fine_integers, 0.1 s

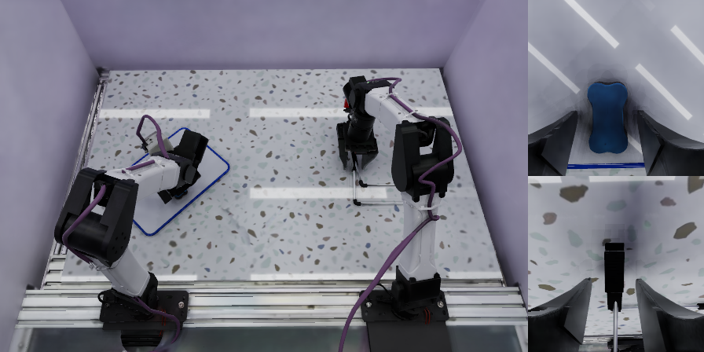R 381 -227 28, -2 -1 -100, -1 -100 1, 48. L 317 267 27, 45 45 -77, 70 -71 -1, 62. Camera -185 28 969, 49 0 -87, 0 -100 0
38066,-22682,2832,31294,-92,-378,4835,31699,26732,2683,-25290,-10327,-9017,6165

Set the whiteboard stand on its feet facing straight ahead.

38155,-22604,3178,31339,-233,-186,4978,31699,26732,2683,-25289,-10324,-9012,6214
